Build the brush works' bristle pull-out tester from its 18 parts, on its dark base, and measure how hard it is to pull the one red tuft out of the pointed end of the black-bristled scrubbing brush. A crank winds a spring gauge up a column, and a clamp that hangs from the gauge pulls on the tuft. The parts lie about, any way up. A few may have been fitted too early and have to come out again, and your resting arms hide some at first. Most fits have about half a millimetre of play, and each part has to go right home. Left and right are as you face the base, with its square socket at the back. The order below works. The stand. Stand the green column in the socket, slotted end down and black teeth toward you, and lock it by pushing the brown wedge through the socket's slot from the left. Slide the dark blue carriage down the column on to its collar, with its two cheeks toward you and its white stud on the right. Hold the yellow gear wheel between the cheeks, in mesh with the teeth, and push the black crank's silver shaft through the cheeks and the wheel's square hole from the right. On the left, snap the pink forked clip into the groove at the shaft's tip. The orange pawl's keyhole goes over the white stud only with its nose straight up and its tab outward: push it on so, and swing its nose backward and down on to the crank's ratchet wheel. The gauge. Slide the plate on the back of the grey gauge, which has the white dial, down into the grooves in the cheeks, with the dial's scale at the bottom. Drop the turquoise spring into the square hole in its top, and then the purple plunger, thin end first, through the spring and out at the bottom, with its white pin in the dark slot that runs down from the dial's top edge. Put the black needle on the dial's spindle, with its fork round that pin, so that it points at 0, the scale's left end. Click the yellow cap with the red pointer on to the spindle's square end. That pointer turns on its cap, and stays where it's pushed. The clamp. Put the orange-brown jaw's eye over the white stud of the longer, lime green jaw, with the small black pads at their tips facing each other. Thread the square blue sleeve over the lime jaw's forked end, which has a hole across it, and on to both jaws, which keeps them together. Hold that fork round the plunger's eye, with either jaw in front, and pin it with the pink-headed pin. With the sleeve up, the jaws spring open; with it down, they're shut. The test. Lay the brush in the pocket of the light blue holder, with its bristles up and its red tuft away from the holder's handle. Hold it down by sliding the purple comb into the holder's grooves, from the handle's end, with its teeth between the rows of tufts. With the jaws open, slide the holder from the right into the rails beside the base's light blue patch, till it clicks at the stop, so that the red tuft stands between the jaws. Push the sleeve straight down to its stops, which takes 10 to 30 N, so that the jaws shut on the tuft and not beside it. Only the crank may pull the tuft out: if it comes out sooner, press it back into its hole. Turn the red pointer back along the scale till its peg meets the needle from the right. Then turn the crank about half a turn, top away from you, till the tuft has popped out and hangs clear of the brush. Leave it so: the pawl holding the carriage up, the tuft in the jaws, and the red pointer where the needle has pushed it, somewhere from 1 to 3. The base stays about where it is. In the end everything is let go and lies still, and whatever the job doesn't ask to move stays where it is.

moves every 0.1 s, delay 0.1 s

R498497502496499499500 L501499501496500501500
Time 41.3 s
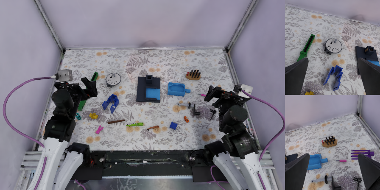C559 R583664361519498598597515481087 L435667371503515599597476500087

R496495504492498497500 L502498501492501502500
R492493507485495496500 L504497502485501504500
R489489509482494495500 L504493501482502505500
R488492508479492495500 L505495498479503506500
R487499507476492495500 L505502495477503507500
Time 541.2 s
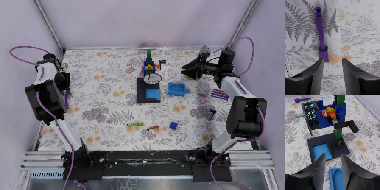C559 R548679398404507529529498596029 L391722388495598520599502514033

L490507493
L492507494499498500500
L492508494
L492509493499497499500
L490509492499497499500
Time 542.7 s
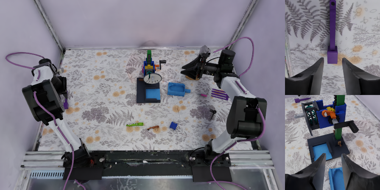C559 R548679398404507529529498596029 L386726384495598517598502519033

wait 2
L500509502
L500517503
L500522504
L500518505
L499513507
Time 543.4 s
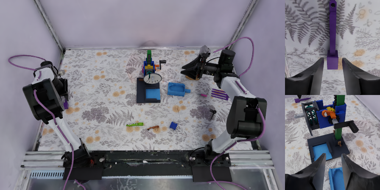C559 R548679398404507529529498596029 L386732384496599515598501519033

L499508508
L499508507
L500508505
L501508504
L501508504
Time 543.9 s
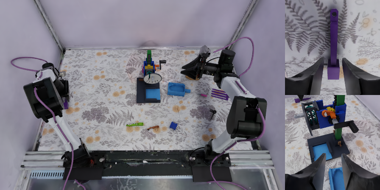C559 R548679398404507529529498596029 L386736385495599516598502519033

L501506504
L501505504
L501502503
L502501502
L502500502
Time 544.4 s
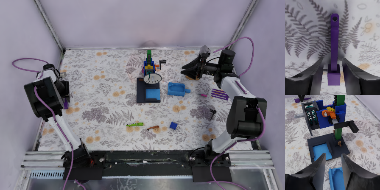C559 R548679398404507529529498596029 L385738386495598517598502519033

L502500502
L502499502
L502499502
L502499502
L502499502
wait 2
L501499502
L502498502
L502498502
L502499502
L502498502
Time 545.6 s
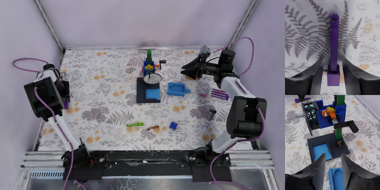C559 R548679398404507529529498596029 L385738386495598517598502519033

L501499502
L501498502
L500498502
L500499501
L500498501
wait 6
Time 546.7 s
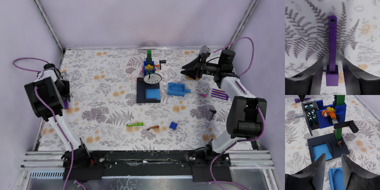C559 R548679398404507529529498596029 L386738387495598517598502519033

L500500500499500500467
L500500500499500500467
L500500499499500500480
L500502498499500499492
L501502497499500499492
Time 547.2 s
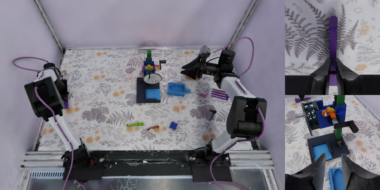C559 R548679398404507529529498596029 L386737387495598518598502519009

L501502498499500499492
hold
hold
hold
hold
R495489500498501499514 L499496500
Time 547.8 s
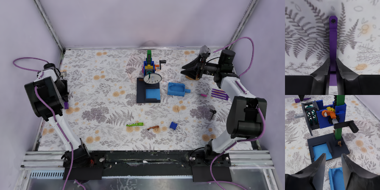C559 R548679398404507529529498596029 L386738387495598517598502519009

R491477500496503499514 L500492500
R478469498490507497511 L500482500
R467462494486511496500 L500474501
R461468489482514495500 L511467502501496496492
R463477488479517494500 L522463503502493492492
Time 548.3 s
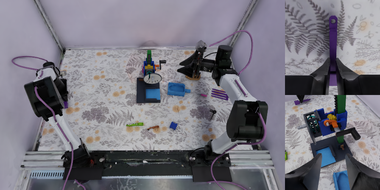C559 R541672397406511532532505595043 L386735387496599515598501519009

R470490489477521493500 L536464503502488486492
R473497491476523493500 L547465503502486483492
R484500494481519494500 L540470503503488486492
R486498494483520494500 L542470502503486485492
R486496494485522494500 L543469503503484483492
